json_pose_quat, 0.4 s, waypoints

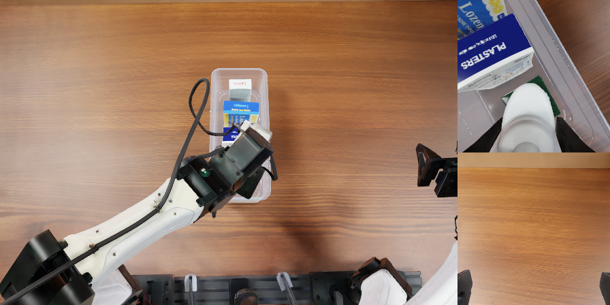R 248 -381 229, 86 3 -51, 3 -100 -1, 94. L 252 -6 132, 42 -26 -87, -51 -86 0, 34. Camera 31 27 911, 30 0 -95, -2 -100 0
{"right": {"position": [0.248, -0.381, 0.229], "rotation": [0.014, -0.869, -0.010, -0.495], "gripper": 0.094}, "left": {"position": [0.252, -0.006, 0.132], "rotation": [0.070, 0.932, -0.256, 0.246], "gripper": 0.034}}

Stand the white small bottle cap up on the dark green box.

{"right": {"position": [0.248, -0.381, 0.228], "gripper": 0.095}, "left": {"position": [0.252, -0.006, 0.115], "rotation": [0.063, 0.935, -0.258, 0.234], "gripper": 0.031}}
